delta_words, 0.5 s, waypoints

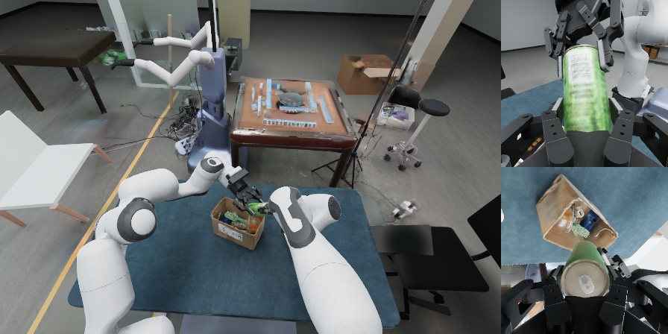R 87 800 522, -53 72 45, -84 -39 -37, 53. L 52 839 553, 67 25 -70, -72 0 -69, 55. Camera 1125, 2 73 69, 100 -3 0

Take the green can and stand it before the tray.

R down 2 near 2 tipaway 0 close 40 L up 2 tipaway 0 open 26
